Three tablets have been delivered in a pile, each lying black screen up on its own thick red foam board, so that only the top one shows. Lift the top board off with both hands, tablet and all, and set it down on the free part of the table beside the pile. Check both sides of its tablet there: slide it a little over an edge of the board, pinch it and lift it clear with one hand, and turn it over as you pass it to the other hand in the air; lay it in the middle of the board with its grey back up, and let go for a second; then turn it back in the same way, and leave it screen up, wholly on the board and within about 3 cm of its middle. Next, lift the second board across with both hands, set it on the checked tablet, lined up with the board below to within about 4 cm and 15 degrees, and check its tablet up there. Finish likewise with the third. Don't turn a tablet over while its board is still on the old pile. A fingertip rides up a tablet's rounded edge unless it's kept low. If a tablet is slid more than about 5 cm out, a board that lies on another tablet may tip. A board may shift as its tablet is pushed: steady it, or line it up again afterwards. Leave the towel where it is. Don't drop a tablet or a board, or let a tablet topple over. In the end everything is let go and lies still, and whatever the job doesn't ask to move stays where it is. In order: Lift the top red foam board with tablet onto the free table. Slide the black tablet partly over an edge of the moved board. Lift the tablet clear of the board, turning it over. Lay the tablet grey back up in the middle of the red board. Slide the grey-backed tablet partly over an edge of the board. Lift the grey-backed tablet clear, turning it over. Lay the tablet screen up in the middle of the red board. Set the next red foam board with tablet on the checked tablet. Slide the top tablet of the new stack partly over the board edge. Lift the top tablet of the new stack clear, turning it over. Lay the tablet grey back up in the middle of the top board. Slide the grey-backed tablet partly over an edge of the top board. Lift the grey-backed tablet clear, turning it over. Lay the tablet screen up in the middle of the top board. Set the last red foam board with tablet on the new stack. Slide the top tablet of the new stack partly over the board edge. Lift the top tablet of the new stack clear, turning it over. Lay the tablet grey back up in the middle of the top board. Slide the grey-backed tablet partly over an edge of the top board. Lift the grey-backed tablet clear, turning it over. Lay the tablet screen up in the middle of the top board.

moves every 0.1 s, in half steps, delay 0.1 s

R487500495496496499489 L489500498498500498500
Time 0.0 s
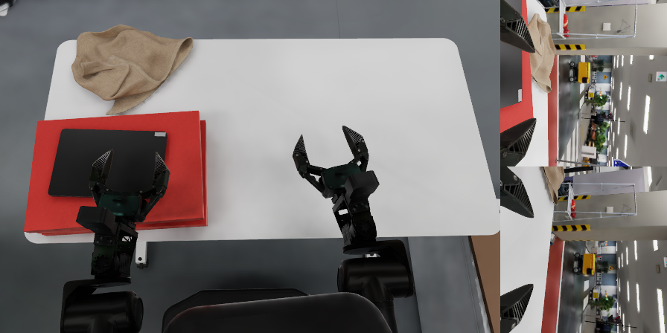C571 R544679338478508597598500522096e563659189 L444675326508504600600495493096e446655176

R473500488493490497489 L476500495493498495500
R441496474486478493491e560494495 L451500490486496493500e439486485
R420500462477470491495e580494503 L433498486481496490500e417480483
R393492450475460487500 L414498480475498489500
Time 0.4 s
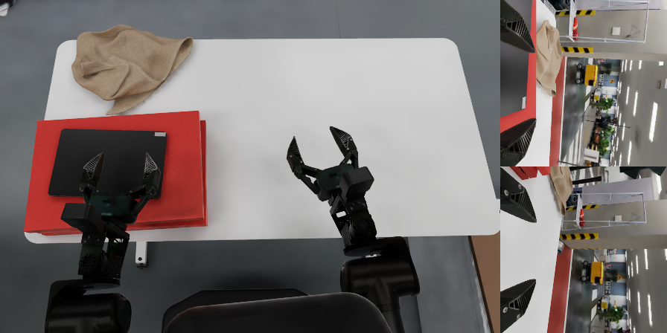C571 R536680335469518593595500531085e568659190 L437676325506512599599489496096e441653175

R377490445471456488500 L399496479472496486500
R374486446471456488500e552508577 L389492479472494486500e418474499
R376486449473456488500e543510605 L389494481472492486500e412474509
R381496450472454486500 L393506480471494488500
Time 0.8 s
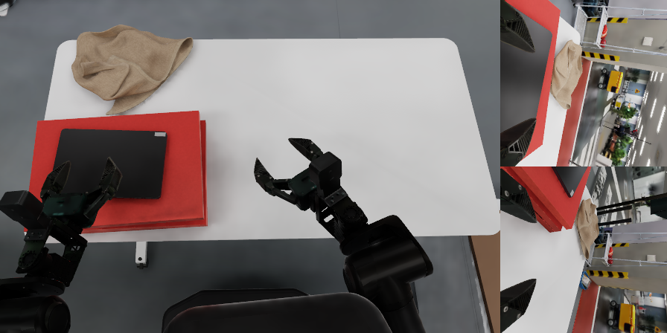C571 R509682322444545570579504561085e578660202 L416678319506535593597474504096e424649175

R383502454473456488500 L396510484473494488500
R388512457475460489500 L397518486477494489500
R390522456476462491500 L399526487477492489500
R404526462477466491500 L415530488479494488500
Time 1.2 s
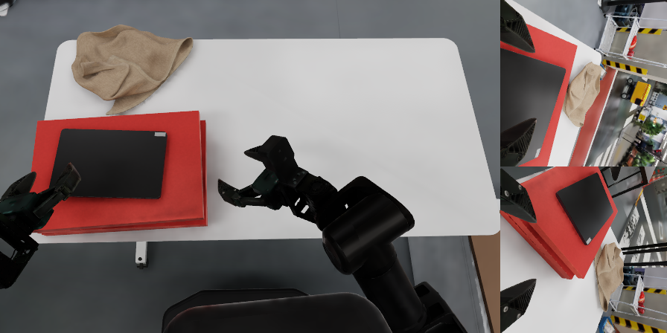C571 R489685312433560544561512578085e577661222 L399682315507550586594467511096e413646179

R417524467480470492500e470480597 L425522492482494492500
R442516478487480495500e483482571 L448516495488496492500
R467512491490488494500 L465506499493498495500
R485506495495494497500 L485504499
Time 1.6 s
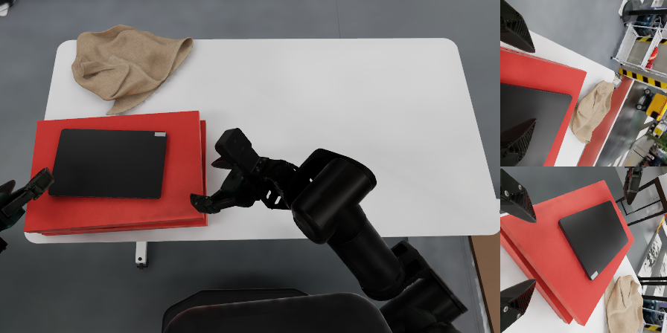C571 R474690306430568522547521586085e572658238 L386688313509560579591462519096e406644185

R492500500 L493498504
hold
hold
hold
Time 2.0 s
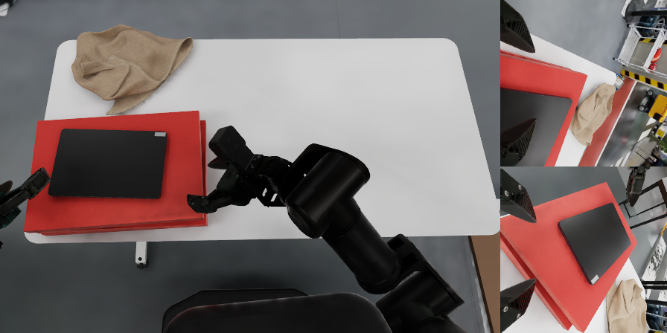C571 R473690306430568521546521586085e571657240 L385688313508560579591463519096e405643186

hold
R498506502 L503504503
R497510507 L504508507
R499510506 L504510507
R500510508 L504510507
R500512510e516490517 L504510509
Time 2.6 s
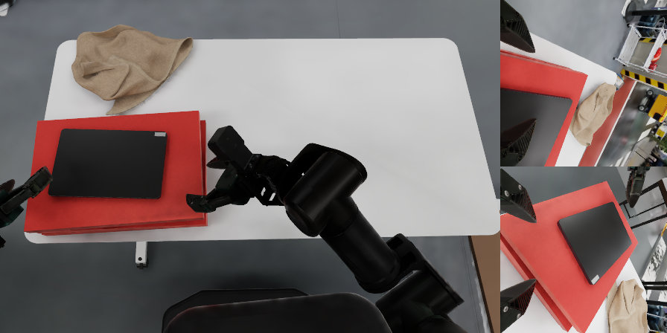C571 R472691306430568521546521586085e571657241 L386689314508560579591463519096e405644187

R500512508e519490520 L504508507
R505514511 L504508507
R500512508 L502510508
R499510506 L504510507
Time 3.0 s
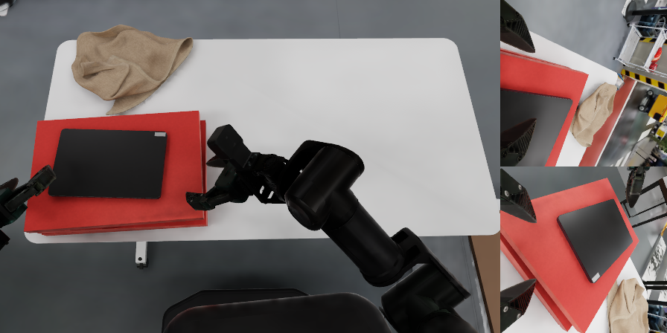C571 R472693308430568521546521586085e573656243 L386691316508560579591463519096e405644188

R499512506 L503512505
R499514504e513492514 L505512505
R500514502e516490515 L505512503
R503514505 L504512501
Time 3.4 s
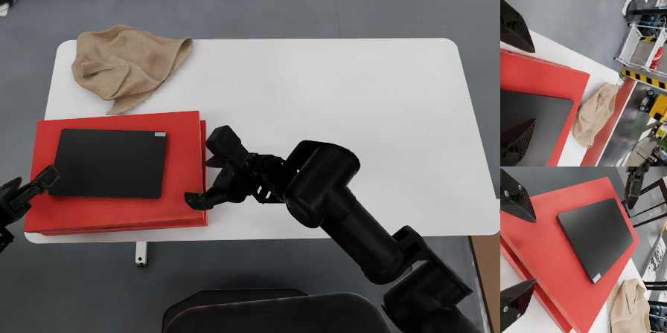C571 R471696309429568521546521586085e574655244 L387693317508560579591463519096e405645189

R498514502 L504514499
R498512500 L506514499
R500512500 L504514499
R500512500 L503514497
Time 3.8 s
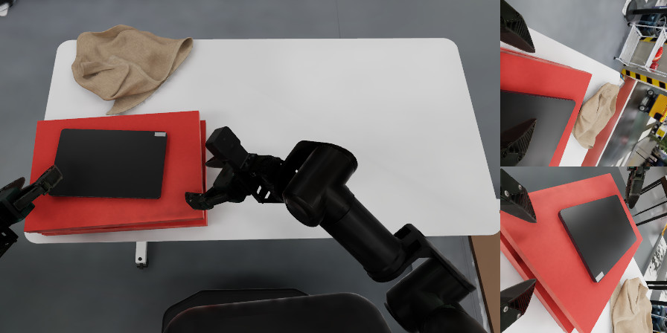C571 R471697309429568521546521586085e576655245 L388695317508560579591463519096e406645189

R502514498e512494510 L502514498
R502514498e512492510 L502514498
R507514503 L502514498
R502510502 L502512498
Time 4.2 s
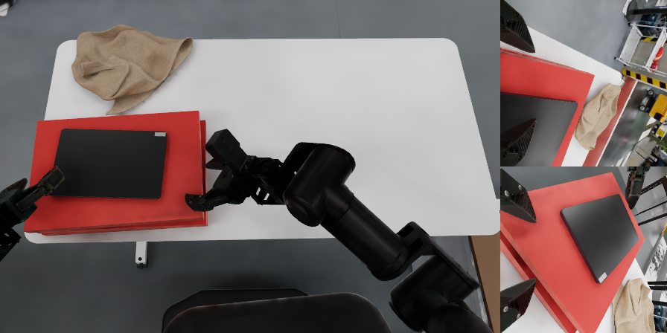C571 R471700309429568521546521586085e577654245 L387697317508560579591463519096e406646189

R502510502 L502512498
R502512502 L502512498
R504514499 L503514497
R500500500 L500500500
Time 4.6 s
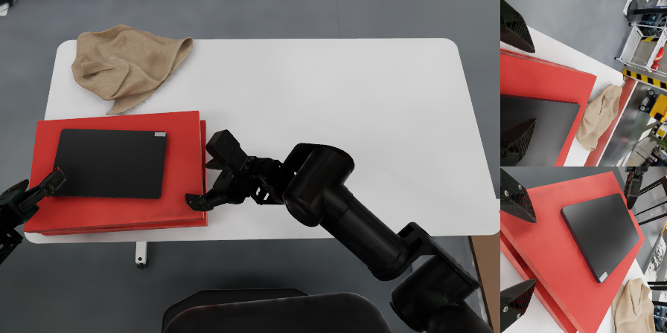C571 R470701309429567521545521587086e577654245 L388699317508560579591463519096e406646189

R500500500500500500500 L500500500
hold
hold
R502504500
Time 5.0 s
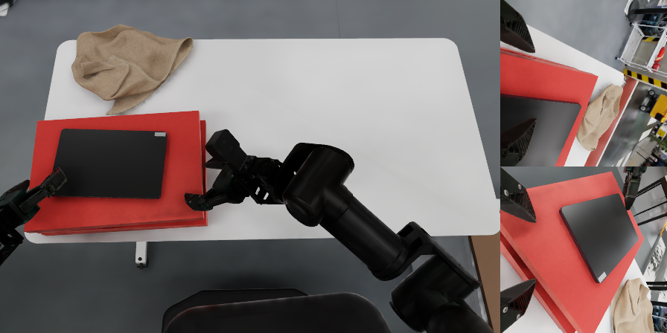C571 R470700309429567521545521587086e577654246 L388699317509560579591462519096e407646189

R502504500
hold
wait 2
R502500498496500499500 L502498500
R501498496489500498500 L504496499
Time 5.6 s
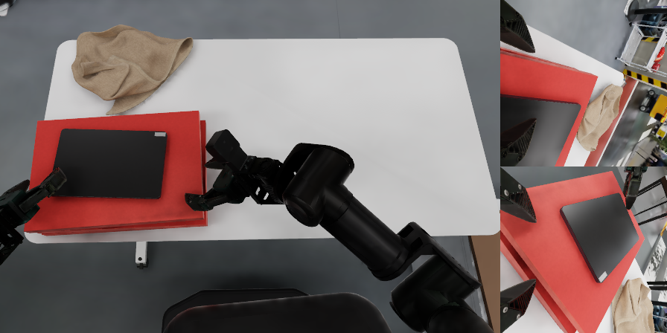C571 R470701309429567521546521586086e577654246 L388699317508560579591463519096e407646189

R497494497487500497500 L508494500
R494490499487500497500 L510492500
R488490503494500499500 L512494499
R487490507e498490519 L512496499
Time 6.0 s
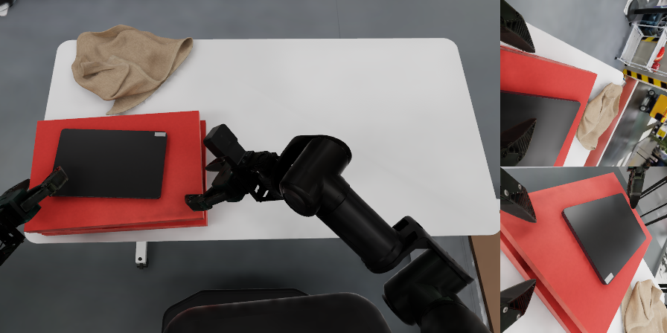C571 R470701308431571515546527584086e574653248 L389698317508560579591463519096e407646189

R486494501e502490518 L512500499
R488494503 L514500499
R482490500 L524498499
R471486498 L533494501
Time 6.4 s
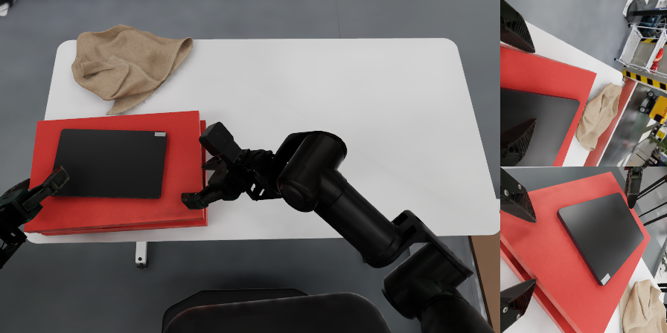C571 R468701308431571515547527584086e574652250 L389698318507561579591464520096e408647189

R469472497505500503500 L539484502
R466456495510498506500e501492512 L544474503503506497500
R465444489510496508500e509490514 L540460506505506495500
R467438489510494510500 L540456506503506493500
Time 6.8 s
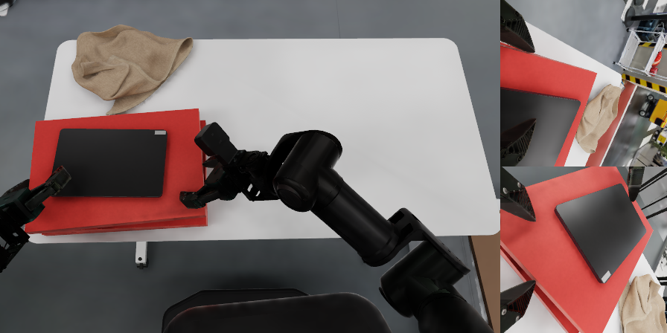C571 R468700310434573520550522584088e573652251 L390696317504561579592466522096e409647188

R466448487508494510507 L539460508503506493500
R468460483504494509500 L539464510505508493500
R467468481500494510500 L539476508505508493500
R467470481500494508500e500494510 L539484508505508493500
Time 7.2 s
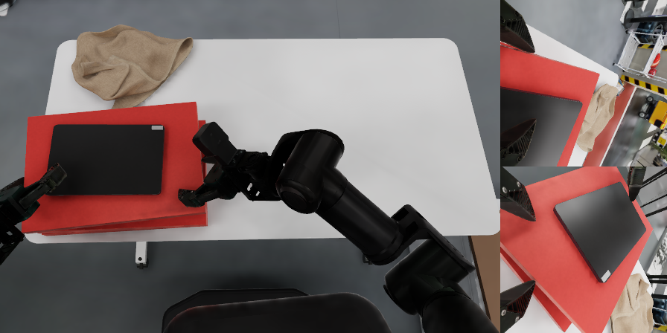C571 R468696311434571523550518585089e575651252 L390691317503562579591467523096e408647188

R467470481500494508500e500494510 L539488508505508493500
R468472483500492510500 L539488508505508493500
R468472483498494511500 L540490506503508493500
R468472484498494509500 L540490506503508493500
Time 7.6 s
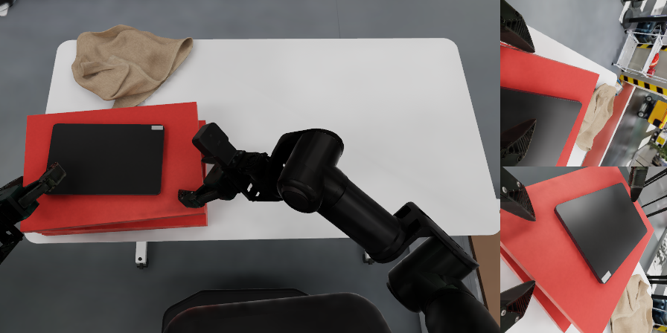C571 R468696310434571523549518585089e575650253 L390690317503561579591467523096e408647188

R468472484500494508500 L540490506503508493500
R466470485500494510500 L539490508505508493500
R468472484500494510500 L539490508505508493500
R468472484500494508500 L540490506503508493500
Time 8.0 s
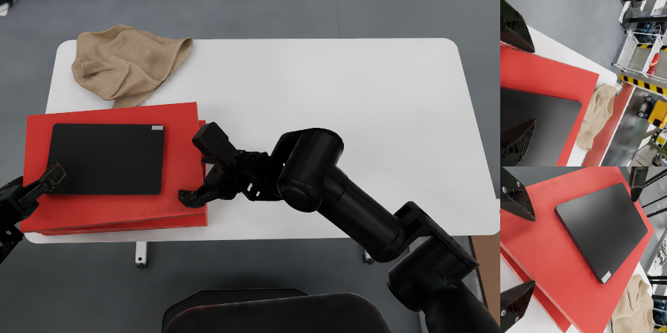C571 R468696310434571523549518585089e576650253 L390690317502561579592467523096e408647188

R468472483500494508500 L540492504502508491500
R468472484500496508500 L540492506502508491500
R466470485500496510500 L540490506505508493500
R466470483498494511500 L538492506503508493500
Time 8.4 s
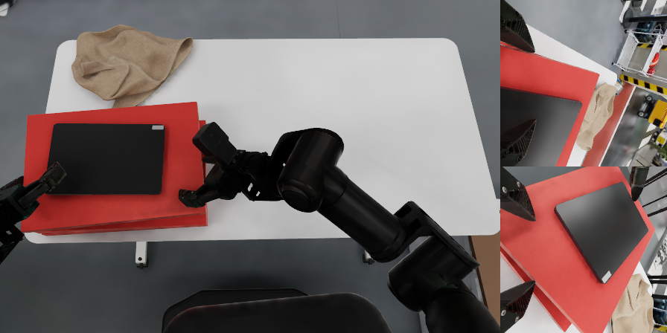C571 R468696311434572523550518585089e576650253 L390690317503561579592467523096e408647188

R466470483498494511500 L538494504503508493500
R466470483500494510500 L538492504503508493500
R466468483500494510500 L538492506503508493500
R466468483500494510500 L538492506503508493500
R476468483500494510500 L548490506503510493500
R486466483500494510500 L559488506503510493500
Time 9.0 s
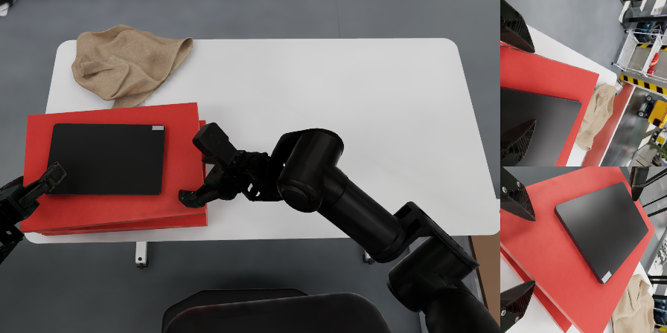C571 R469696310434572523550518585089e576650253 L390690317503561579592467523096e409647188

R513464483500496510500 L585486504503512493500
R533464483500496508500 L605486504502514491500
R546468484500496508500e561486489 L617488503504516491500
R546470484500496508500 L617488501504516491500
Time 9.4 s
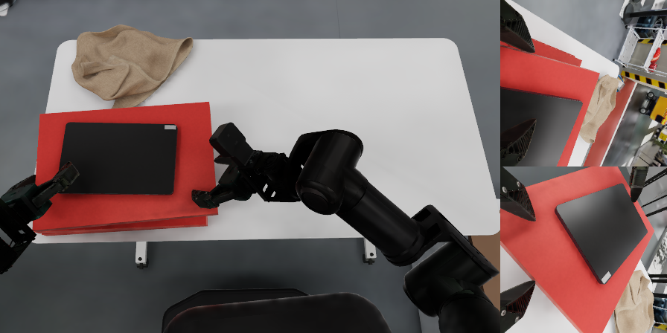C571 R478694310434571523550518585089e584649251 L399689317505561579592467520096e411648188

R537470484500496508500 L608490499502516491500
R535472484500496508500 L606492499503516493500
R539472483500496510500 L610492498503516493500
R540474485500496510500 L610492497500516492500
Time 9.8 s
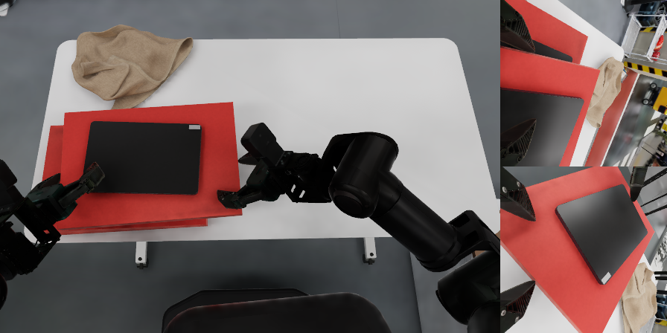C571 R491694309434571524550518584089e596646247 L414689317510561579593467514096e414650187

R540474485500496508500 L608490497500516492500
R542476485500496508500 L611486500505516493500
R540476485500496508500 L609486501505514493500
R542478485500496508500 L610490497502514491500
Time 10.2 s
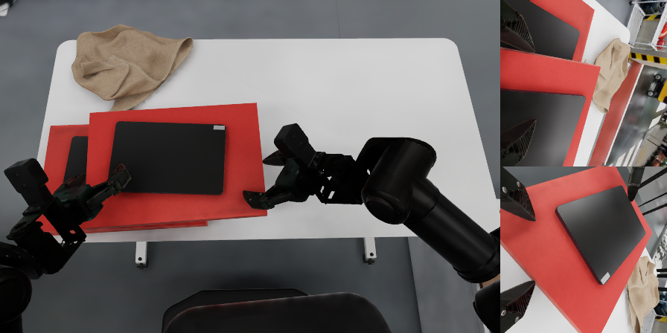C571 R507694309434571524551519584089e609640241 L429689317514561578594467509096e418652187

R542476487502496508500 L610488497502516491500
R540476487502496508500 L606486497503516493500
R540478487502496508500 L606486497503516493500
R545478488499496506500 L610486497502516491500e504504509
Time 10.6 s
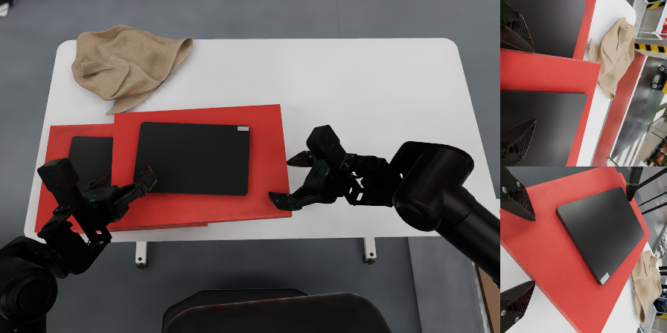C571 R520693308433571524551519584089e618633235 L443690316518562576594467504096e421654188

R541480489499498506500 L605484495502514491500e502504510
R541480489502498508500e530470467 L607484493503516493500
R544482486502496508500 L609484495503516493500
R541482489499496506500 L605484495502514491500
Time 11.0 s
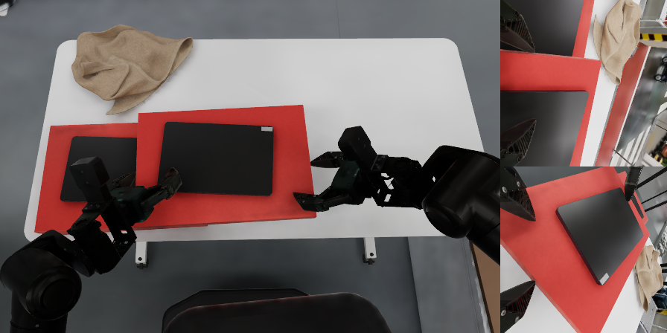C571 R532693308434571524551519584089e625626230 L456690316522562575594467500096e422655190

R543482491499498506500 L607482495502514491500
R545482492502498508500 L611482492502516491500e506508519
R543484491499498506500 L609482493502516491500e500506520
R543486491499498506500 L606486489502516491500
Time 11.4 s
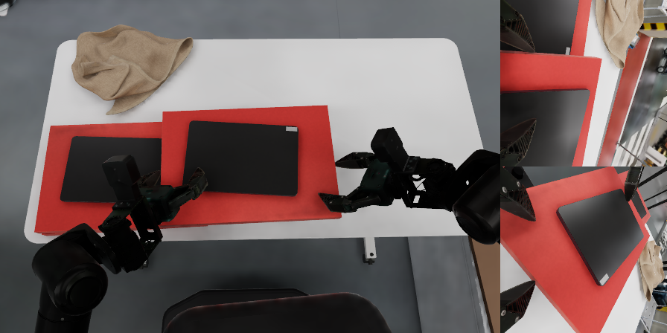C571 R548693307434571525552519583089e631615224 L471690316526562574594467494096e426657193

R543482493502498508500 L608486489502516491500
R541484491500498508500 L604486490500514490500
R541490491499498506500 L606488489500514490500
R543492493501498506500 L609490491500514492500e511508530
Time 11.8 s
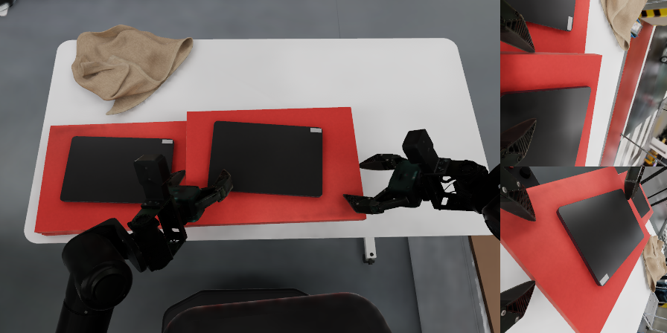C571 R560693307434571525552519583089e635607222 L483690316530562573594467490096e428659197

R537494492499498506500 L602490488500514492500e502506530
R533504493500496508500 L601498486500516492500
R532510495502496508500 L602508488500514492500
R523512495502498508500 L595506485500512490500
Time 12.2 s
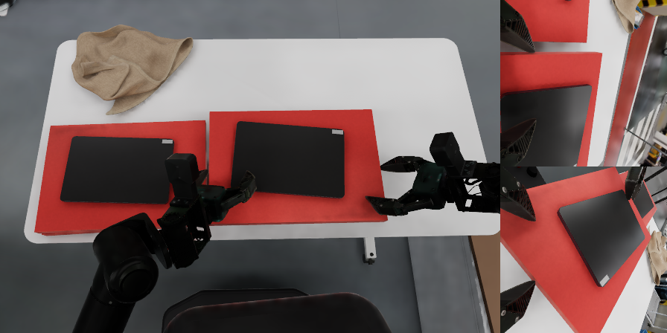C571 R573696306434571525553519583089e636602221 L496692316532562572594468486096e430660202

R516522497502498508500 L591514484500512490500e508504519
R512532497502498508500 L589528487500512490500e502502520
R493522495500498508500 L570522485500512492500
R482522500502496510500e486550491 L560526483500510492500
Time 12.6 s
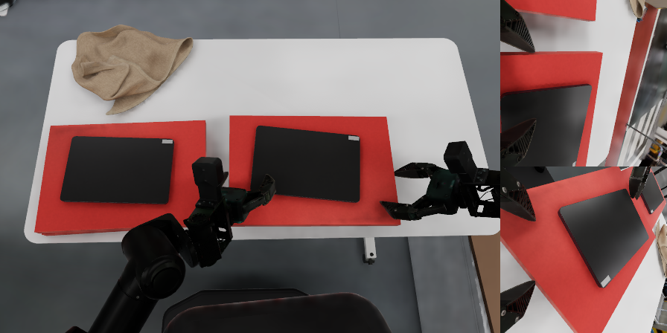C571 R583704305435572525554519582089e635606220 L507699316535562571593467483096e432661205

R479530505505496511500 L561536487500508492500
R476534503503498512500 L559546481498508490500
R472528504502498510500 L555538482498508490500e499500513
R465510510505496511500 L550524483498508490500e493500516
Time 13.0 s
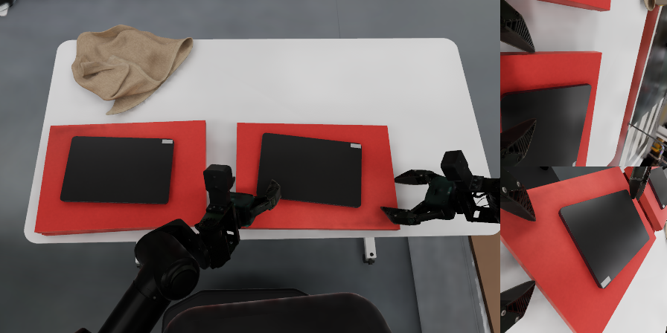C571 R587715304436573525554519582089e632615218 L510710316535561571593467483096e433661206

R460504507505496511500 L545518482498510492500
R460498505502496510500 L542506485500508490500
R460496505500496510500 L540502485500508490500
R464492504498496511500 L533498485500508490500
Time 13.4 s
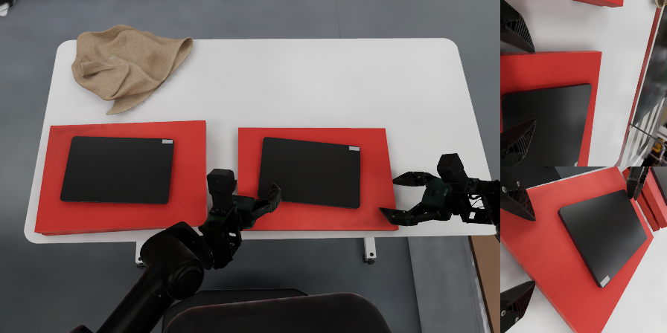C571 R587718305436572525554520582089e630619219 L511715316535561571593467482096e431661207

R468492503494496510500 L527498484498508492500e486496509
R480488504492496510500 L515498484498506492500e477494507
R493490504492498510500 L501500484499506494500
R503486505495498507500 L491492486499506496500
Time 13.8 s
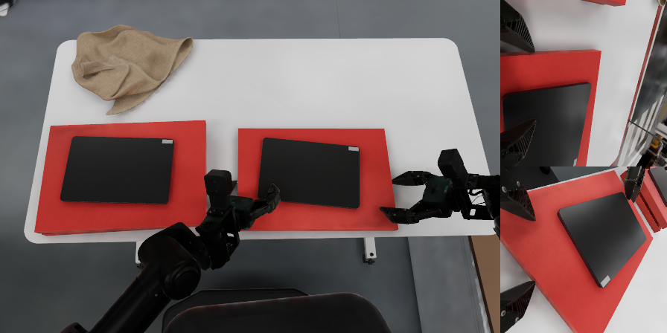C571 R587718305433572520552526581089e630621221 L511715316538560570592465480096e429660208

R511484506 L483488489
R514486507 L481488496
R516480507 L485484497
R516472509 L487478497
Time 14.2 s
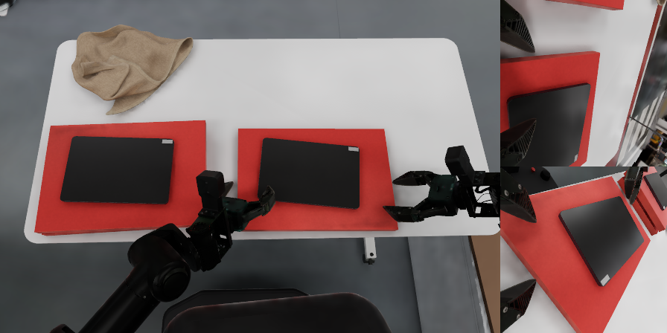C571 R589716304431570518551528581085e630621221 L508713314541560569591464478096e425659207

R510472506502500500514 L490478500
R503478503 L494486499
R498486502500500500496 L499494496
R499494504500500500494
